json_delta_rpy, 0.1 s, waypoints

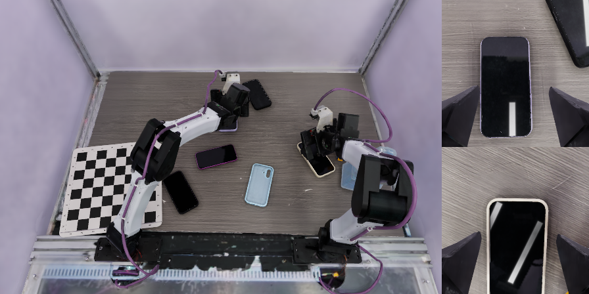R 355 -311 41, 62 29 -73, 42 -91 -1, 89. L 506 -14 75, 83 -2 -56, 0 -100 3, 81. Camera -175 -8 956, 50 3 -87, 1 -100 -2

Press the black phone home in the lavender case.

{"right": {"position": {"x": -4.1, "y": 1.9, "z": -8.1}, "rotation": {"roll": 0.5, "pitch": -0.5, "yaw": 0.3}, "grip": 1.00}, "left": {"position": {"x": -6.6, "y": 7.8, "z": -24.6}, "rotation": {"roll": 2.2, "pitch": 5.2, "yaw": -0.3}}}
